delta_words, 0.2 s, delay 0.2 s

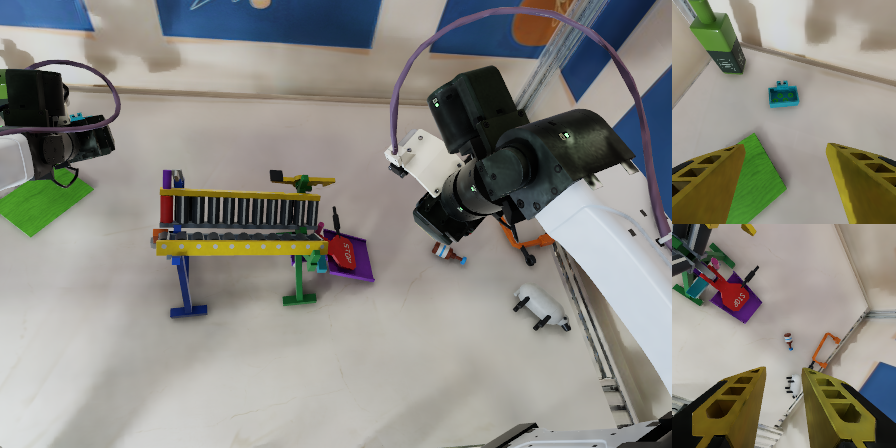R 201 463 332, 6 90 43, 63 -37 69, 34. L -386 619 532, -25 69 68, 92 -5 38, 79. Camera 699, 10 84 54, 99 -12 0

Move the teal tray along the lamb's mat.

R right 37 down 29 away 29 tipaway 1 cw 4 tipleft 7 open 1 L left 10 down 17 away 23 tipnear 3 ccw 4 tipleft 1 open 1
